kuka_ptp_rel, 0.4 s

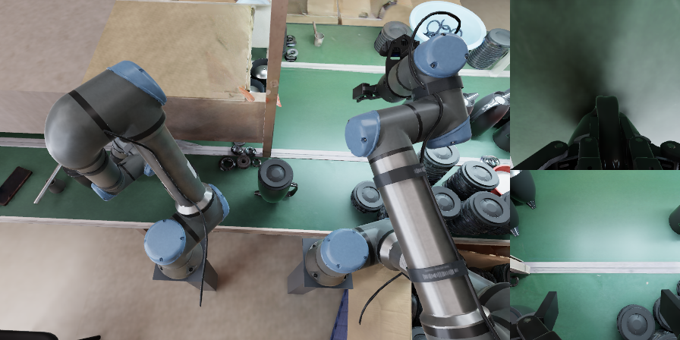R joints -72 -54 -113 -77 81 14, 373 -313 506, 46 -2 -89, 2 -100 3, 88. L joints -41 -113 -141 1 110 131, 320 563 72, -9 43 -90, -98 -19 0, 20. Camera -183 2 1128, 46 1 -89, 4 -100 1

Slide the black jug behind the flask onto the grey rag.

L: PTP_REL {A1 0.16, A2 0.06, A3 0.00, A4 -0.09, A5 -0.25, A6 0.04}
L: GRIP(0.0)
